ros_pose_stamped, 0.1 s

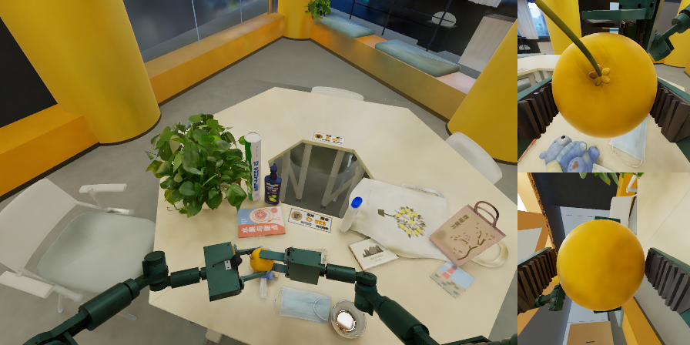R 391 -20 253, 22 97 -11, 3 -12 -99, 80. L 388 0 248, 26 -96 -11, -97 -26 0, 69. Base. Camera 61 0 1003, 69 0 -73, 0 -100 0
right_pose: {position: {x: 0.3906, y: -0.0198, z: 0.2534}, orientation: {x: -0.741, y: 0.062, z: -0.094, w: 0.662}}
right_gripper: {position: 0.0800}
left_pose: {position: {x: 0.3883, y: 0.0004, z: 0.2476}, orientation: {x: 0.590, y: -0.452, z: 0.531, w: 0.406}}
left_gripper: {position: 0.0693}
base: {forward: 0.0000, left: 0.0000, turn_left: 0.000}

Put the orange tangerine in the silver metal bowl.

right_pose: {position: {x: 0.3913, y: -0.0167, z: 0.2524}, orientation: {x: -0.742, y: 0.062, z: -0.094, w: 0.660}}
right_gripper: {position: 0.0602}
left_pose: {position: {x: 0.3882, y: 0.0004, z: 0.2475}, orientation: {x: 0.590, y: -0.452, z: 0.531, w: 0.406}}
left_gripper: {position: 0.0579}
base: {forward: -0.0001, left: 0.0000, turn_left: 0.000}
